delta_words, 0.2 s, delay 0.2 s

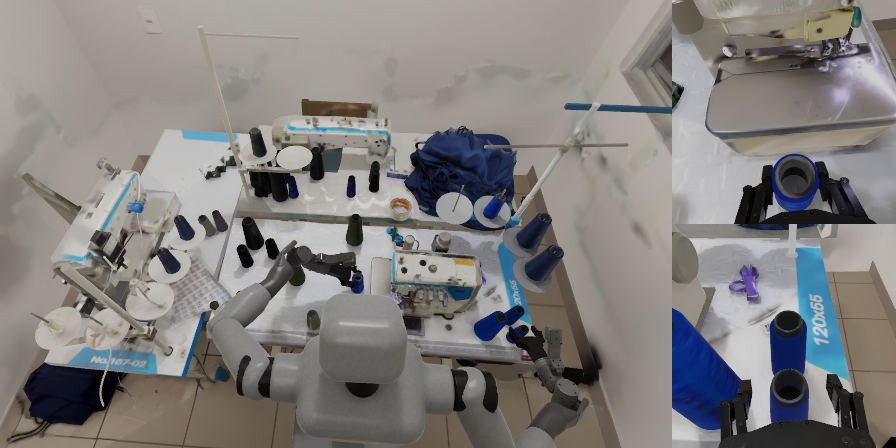R 645 1285 363, -3 48 88, 100 0 3, 70. L 83 1280 552, 81 58 -5, -7 0 -100, 40. Camera 1380, 0 85 52, 100 0 0

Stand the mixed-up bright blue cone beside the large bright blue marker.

R left 1 up 16 near 6 tipaway 0 open 1 L left 10 up 16 near 3 tipaway 0 close 25
